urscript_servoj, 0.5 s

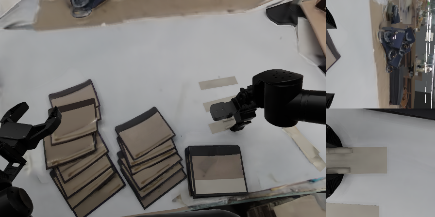R joints 62 -121 -42 -118 -24 38 51, 407 -305 9, 1 -1 -100, 99 15 1, 41. L joints -1 9 28 -148 -1 70 -46, 474 322 207, 93 -28 -25, -28 -96 2, 94. Camera 149 4 720, 45 -6 -89, -14 -99 0
servoj([1.0860, -2.1063, -0.7308, -2.0513, -0.4184, 0.6661, 0.8971]) # right
rq_move(145) # right
servoj([-0.0200, 0.1641, 0.4878, -2.5803, -0.0163, 1.2156, -0.7995]) # left
rq_move(0) # left

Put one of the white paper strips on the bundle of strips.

servoj([1.0558, -2.0850, -0.7193, -2.0781, -0.4105, 0.6739, 0.9178]) # right
rq_move(162) # right
